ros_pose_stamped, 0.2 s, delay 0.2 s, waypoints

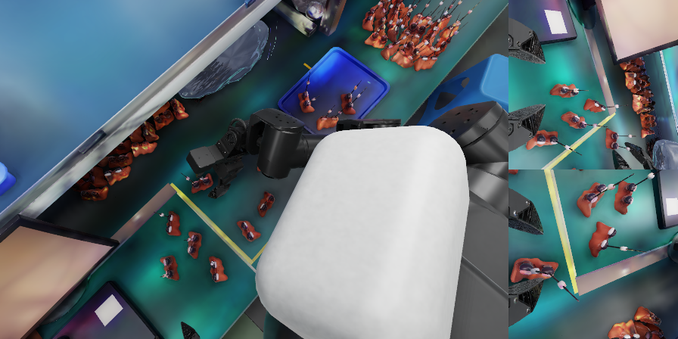R 379 30 74, 17 57 -80, 97 -24 4, 59. L 165 317 174, 73 -19 -66, -33 -94 -10, 55. Camera 158 52 860, 18 -19 -96, -73 -69 0
right_pose: {position: {x: 0.3791, y: 0.0301, z: 0.0739}, orientation: {x: -0.745, y: -0.590, z: -0.257, w: 0.177}}
right_gripper: {position: 0.0589}
left_pose: {position: {x: 0.1653, y: 0.3170, z: 0.1736}, orientation: {x: 0.895, y: -0.171, z: 0.411, w: 0.025}}
left_gripper: {position: 0.0547}

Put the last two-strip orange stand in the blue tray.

right_pose: {position: {x: 0.3985, y: 0.0136, z: 0.0644}, orientation: {x: -0.778, y: -0.538, z: -0.270, w: 0.182}}
right_gripper: {position: 0.0596}
left_pose: {position: {x: 0.1655, y: 0.3171, z: 0.1737}, orientation: {x: 0.895, y: -0.174, z: 0.410, w: 0.027}}
left_gripper: {position: 0.0552}
